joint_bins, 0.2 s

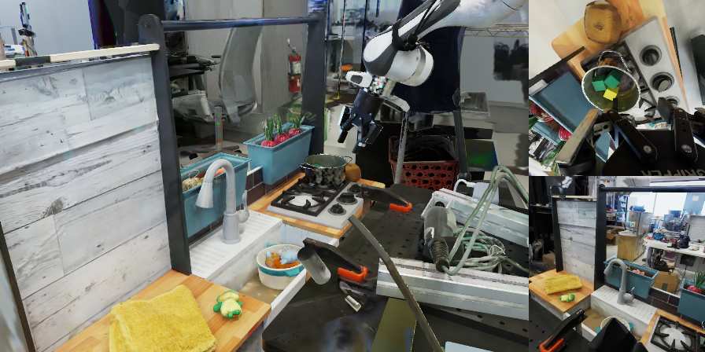R joints -79 67 41 -86 -29 143 -102, 548 -462 264, 30 18 -94, -88 43 -20, 65. Camera 80 676 646, 52 -77 -37, -83 -56 0

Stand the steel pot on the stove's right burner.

127 126 129 127 129 128 128 254
